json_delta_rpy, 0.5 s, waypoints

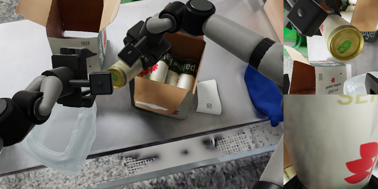R 482 -59 299, -6 34 -94, 77 61 18, 56. L 395 62 424, 46 -60 -65, -76 12 -64, 77. Camera -8 40 1100, 43 -10 -90, -22 -98 0

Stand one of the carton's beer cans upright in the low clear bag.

{"right": {"position": {"x": -4.9, "y": 10.7, "z": 13.3}, "rotation": {"roll": 10.3, "pitch": 6.5, "yaw": -6.4}, "grip": 0.47}, "left": {"position": {"x": -0.3, "y": 0.8, "z": -0.9}, "rotation": {"roll": -0.1, "pitch": -0.4, "yaw": -0.7}, "grip": 0.85}}
